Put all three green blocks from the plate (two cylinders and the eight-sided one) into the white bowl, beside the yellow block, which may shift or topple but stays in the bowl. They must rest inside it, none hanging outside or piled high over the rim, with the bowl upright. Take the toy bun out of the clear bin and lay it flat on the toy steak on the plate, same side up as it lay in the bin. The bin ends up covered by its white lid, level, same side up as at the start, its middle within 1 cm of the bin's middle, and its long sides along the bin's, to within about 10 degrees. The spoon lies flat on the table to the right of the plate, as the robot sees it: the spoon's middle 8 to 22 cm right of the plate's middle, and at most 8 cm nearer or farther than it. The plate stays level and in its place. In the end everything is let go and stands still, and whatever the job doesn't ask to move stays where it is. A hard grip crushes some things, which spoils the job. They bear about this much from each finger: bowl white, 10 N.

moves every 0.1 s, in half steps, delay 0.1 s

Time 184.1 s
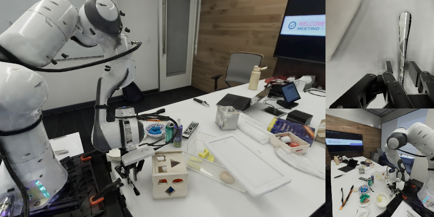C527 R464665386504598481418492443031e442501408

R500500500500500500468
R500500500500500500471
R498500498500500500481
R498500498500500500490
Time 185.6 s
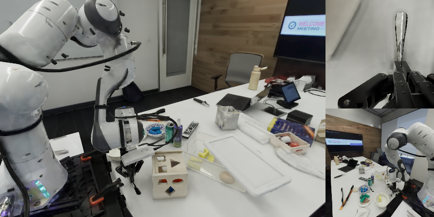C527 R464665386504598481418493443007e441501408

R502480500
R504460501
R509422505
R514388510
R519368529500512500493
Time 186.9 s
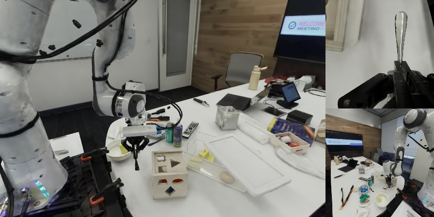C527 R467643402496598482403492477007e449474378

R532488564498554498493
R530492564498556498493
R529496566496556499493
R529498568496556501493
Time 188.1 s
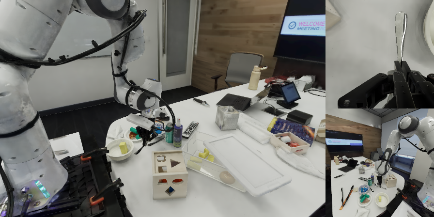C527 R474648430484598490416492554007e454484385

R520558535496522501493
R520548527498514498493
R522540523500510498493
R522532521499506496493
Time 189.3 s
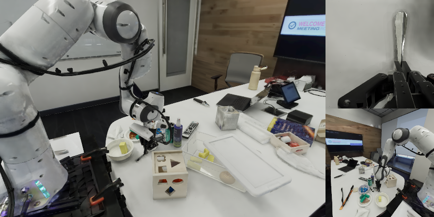C527 R474664434481598490422491562007e460499392

R519498517501504496493
R519496515
R516496514
R516496514
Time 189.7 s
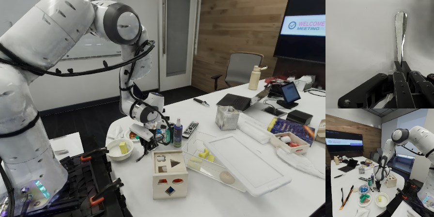C527 R475665434482598490422492562007e460499392

R514496512
R509496509
R505498503
hold
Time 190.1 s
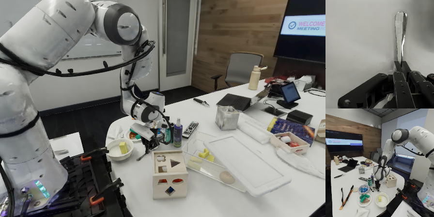C527 R477665436483598491423492564007e460500393

hold
R499498496
hold
hold
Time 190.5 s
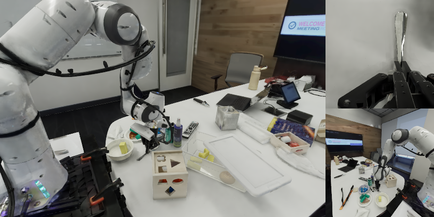C527 R477665436483598491423493564007e460500393

hold
hold
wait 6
R500498500500500500529
R500498500500500500529
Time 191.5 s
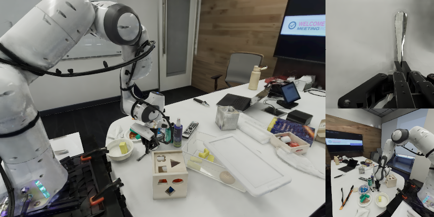C527 R477665436483598491423493563007e460500393

R500498500500500500528
R500498500500500500519
R500498500500500500510
hold
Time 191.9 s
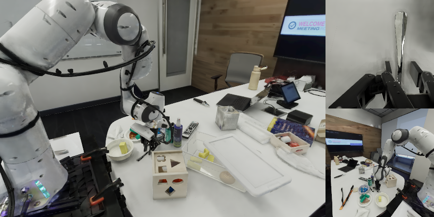C527 R477665436483598491423493563035e460500393

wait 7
R500480500
R500462500
R498430502
R492404501
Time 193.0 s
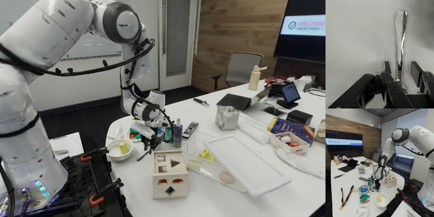C527 R478663436483598490423493563036e459498392

R473388522502502500500
R456382543504502497500
R443412560505502495500
R434444569507502493500
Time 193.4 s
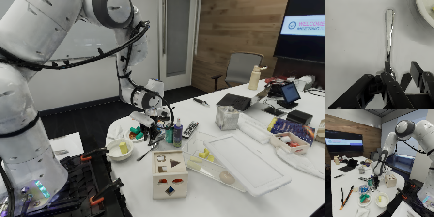C527 R477648441485599491422494563036e454488390

R432474571505502493500
R435494575507502493500
R442504578509502493500
R452508582511504490500
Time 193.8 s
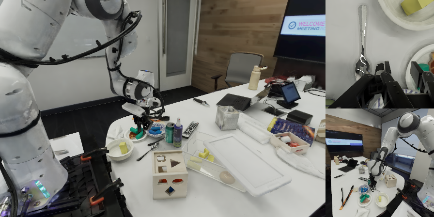C527 R466642452489599492422496562036e446484393

R461510587511504490500
R462514591510502488500
R464520591510502488500
R478524568509502493500
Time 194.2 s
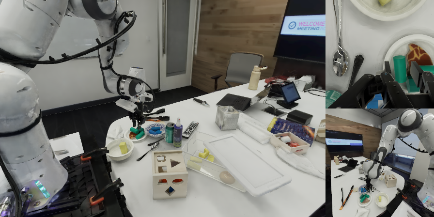C527 R458640464494600495422498563036e440484398

R483526561507502493500
R488526554507502495500
R490526554507502495500
R490524550507500495500
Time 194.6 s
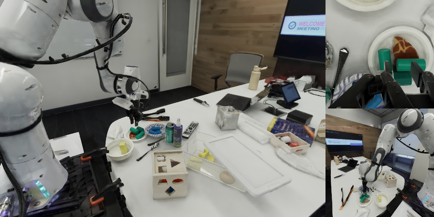C527 R454641471497600497422500563036e435486402

R493524544505500495500
R494524537506500497500
R497524533506500497500
R499522531
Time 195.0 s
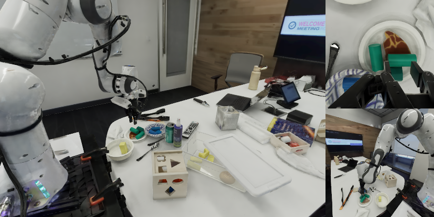C527 R451641476498600498422500563036e433487404

R498522529
R496522529
R496522527
R499522522
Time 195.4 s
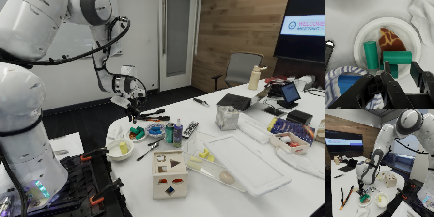C527 R450641479499600499422500563036e433488405

R503522516
R504522512
R506520509
R504520510
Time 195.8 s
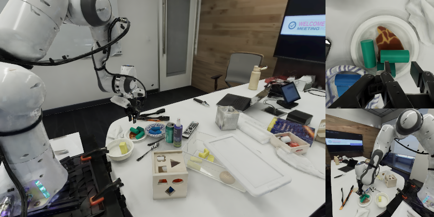C527 R450642480499600499422500563036e432489406

R504520510
R504518510
R501514508
R501508508
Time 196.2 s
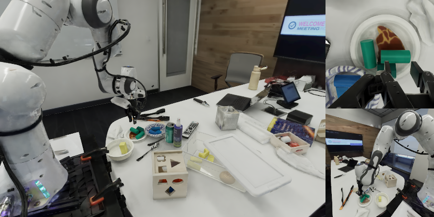C527 R450643481499600499422500563036e432490407

R501502506
hold
R500496500
R500496498
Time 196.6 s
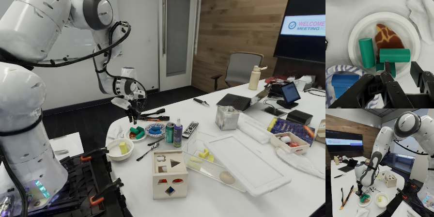C527 R450644482499600500422500563036e433491408

R500496498
R499496496
R499496496
R499496496
R499496496
R499496496
R499496496
R499496496
R499496496
R499496496
R499496496
R499498496
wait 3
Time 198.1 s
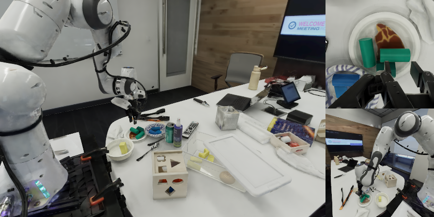C527 R450644481499600500422500563036e432491407

hold
hold
R501520504500502498539
R503538506500502498539
R503554506500502498537
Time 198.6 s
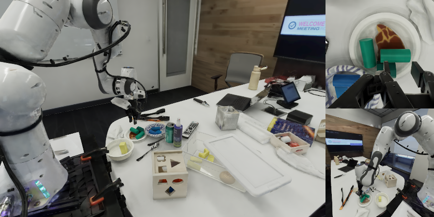C527 R451644481500600500423500563043e432491407

R501566508502500500527
R502566512502500500518
R503560516500500500510
R505552517
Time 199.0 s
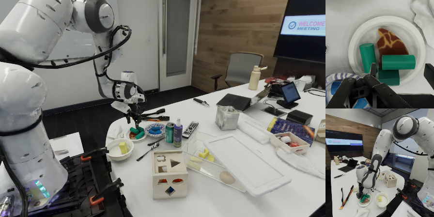C527 R450650479499600500423500564074e433494409

R505544521
R505540521
R505540519
R503540518
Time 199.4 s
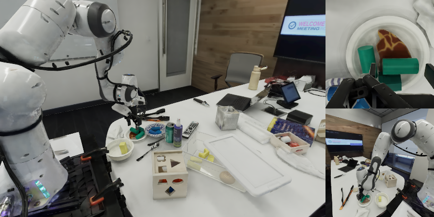C527 R450654480499600500423500564075e434498411

R503540518
R503534518
R505528517
R505522517
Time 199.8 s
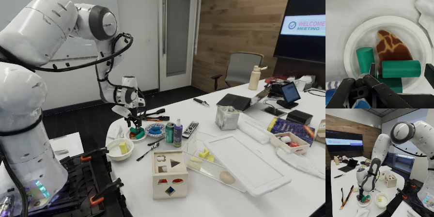C527 R450657480499600500423500564075e434500412

R504520515
R504520515
R503520516
R502518514
